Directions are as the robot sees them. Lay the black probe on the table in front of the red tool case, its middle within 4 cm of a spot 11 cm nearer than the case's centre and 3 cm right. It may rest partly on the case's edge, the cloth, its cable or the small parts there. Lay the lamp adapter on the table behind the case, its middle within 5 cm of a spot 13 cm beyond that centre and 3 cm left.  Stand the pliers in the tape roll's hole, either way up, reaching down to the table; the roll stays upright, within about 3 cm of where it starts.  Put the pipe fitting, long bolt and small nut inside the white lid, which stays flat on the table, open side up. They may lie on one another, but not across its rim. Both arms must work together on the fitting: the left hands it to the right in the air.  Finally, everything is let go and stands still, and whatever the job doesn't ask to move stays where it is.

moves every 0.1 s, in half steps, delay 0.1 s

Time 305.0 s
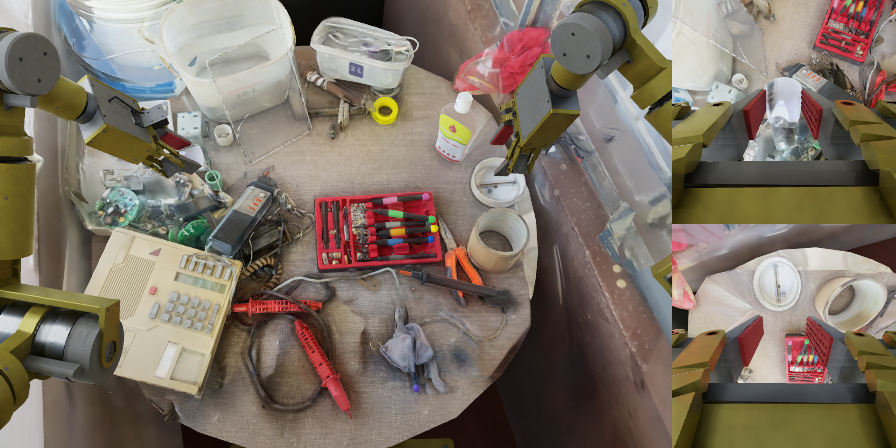C563 R568709388486599508503509400049e620642320 L445702384542587524547502412037e412666300

L544466512504486496490
L522484505500492498490
L508494500e484502501
Le478504501
L496502500
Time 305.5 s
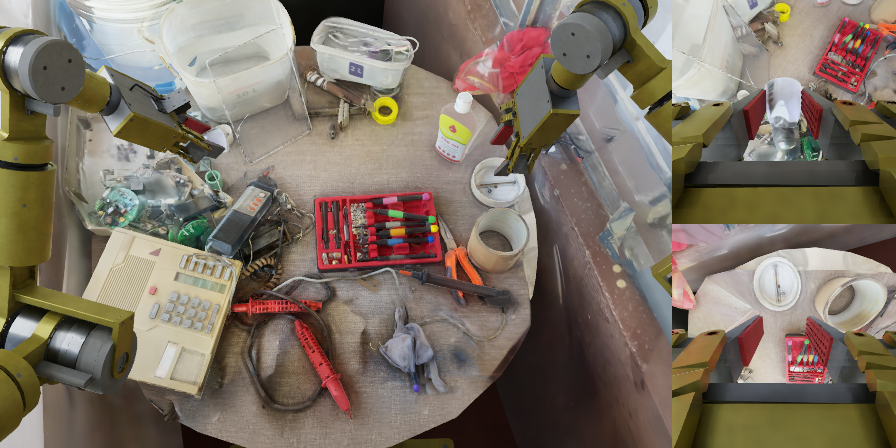C563 R568709388486599508503509400049e620642320 L453696386542586530555502416037e415666299

hold
hold
hold
L508502504e500502500
L529506515500496498490e502498502
L557512525500492498490e506494504
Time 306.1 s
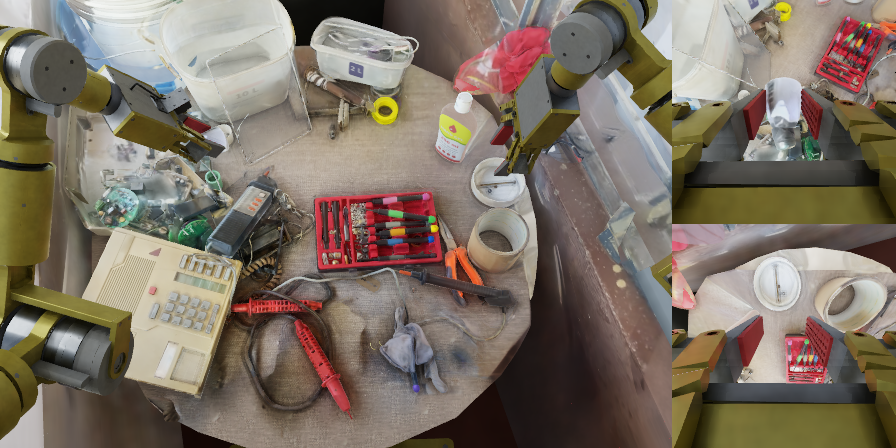C563 R568709388486599508503509400049e620642320 L454697387542586530556502417037e415665300

L581522532500490500490e512488509
L601530536500488500490e515482513
L614538537500488498490e519478515
L615546531500486498490e523476515
L611554527500482498490e523474515
